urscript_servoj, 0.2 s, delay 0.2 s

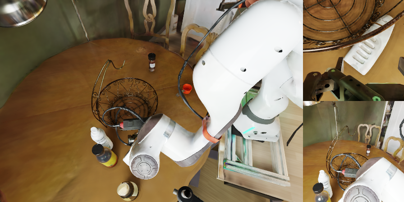R joints 37 27 1 -122 -45 128 -39, 469 229 46, 21 -53 -82, -93 -37 0, 88. Camera 363 465 732, 16 -52 -84, -95 -30 0
servoj([0.6442, 0.4672, 0.0159, -2.1255, -0.7808, 2.2320, -0.6878])
rq_move(0)

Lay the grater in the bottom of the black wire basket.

servoj([0.6238, 0.5426, -0.0095, -2.1091, -0.8198, 2.3035, -0.6595])
